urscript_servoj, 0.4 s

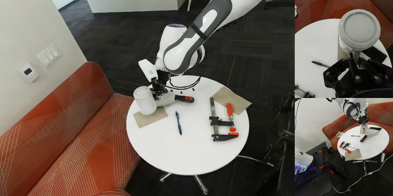R joints -14 53 22 -95 6 160 117, 729 102 110, 24 32 -92, 80 -60 0, 14. Camera 364 535 703, 49 -50 -72, -83 -53 -19
servoj([-0.2461, 0.9275, 0.3780, -1.6556, 0.1107, 2.7939, 2.0425])
rq_move(214)

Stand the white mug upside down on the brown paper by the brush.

servoj([-0.2947, 0.9500, 0.4549, -1.6736, 0.1402, 2.8521, 1.9899])
rq_move(255)
